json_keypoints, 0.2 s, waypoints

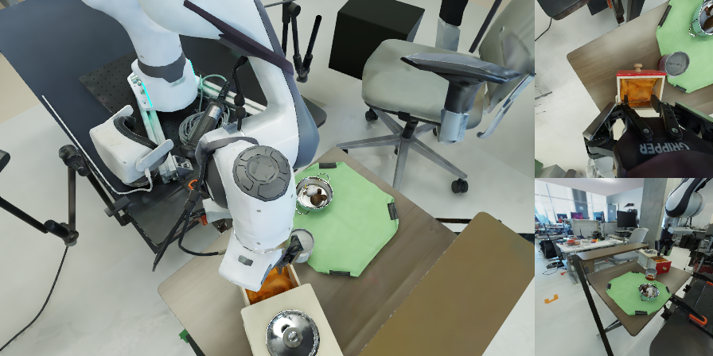R 574 -145 134, 0 0 -100, 34 94 0, 54. Camera 760 -299 810, -43 37 -82, 65 76 0
{"arm": {"points": [574.1, -145.6, 254.2, 561.2, -179.9, 134.1, 586.4, -110.7, 134.2]}}

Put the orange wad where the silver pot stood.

{"arm": {"points": [580.8, -145.7, 230.6, 568.4, -181.0, 110.7, 593.7, -111.2, 110.5]}}
